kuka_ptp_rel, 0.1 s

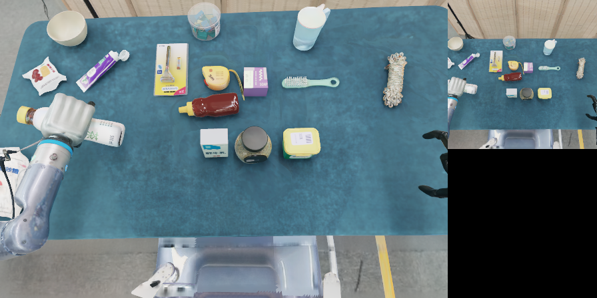R joints 16 -72 -16 -99 -74 101 -2, 310 -379 173, 37 54 -76, 89 2 45, 92, tips -33 76 127, -43 155 129, -41 81 83, -52 85 62, -65 76 51. L joints -51 -71 11 -107 32 80 61, 416 368 120, 18 35 -92, 98 -15 13, 53, tips -16 89 123, -6 134 146, 11 77 95, 23 85 78, 40 86 69. Camera 150 0 715, 33 4 -94, 1 -100 -4

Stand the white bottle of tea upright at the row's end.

R: GRIP(97.5)
L: PTP_REL {A1 1.38, A2 -2.03, A3 2.53, A4 2.32, A5 5.10, A6 3.48, A7 2.54}
L: GRIP(24.7)
